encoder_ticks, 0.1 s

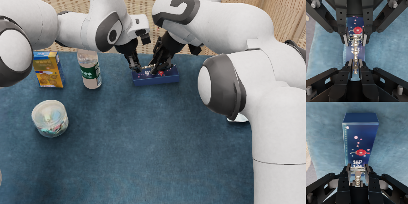R joints 9 52 6 -77 32 124 25, 690 17 67, -12 49 -87, -97 -23 0, 27. L joints 22 47 -38 -98 20 141 11, 676 73 78, 6 -25 -97, -97 -23 0, 11. Camera -117 -26 961, 59 3 -81, 6 -100 0
2151,2640,2115,1169,2408,3463,2337,27,2296,2581,1616,935,2274,3654,2177,11

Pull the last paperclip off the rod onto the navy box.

2148,2648,2115,1172,2408,3465,2331,20,2296,2582,1616,935,2274,3655,2177,0
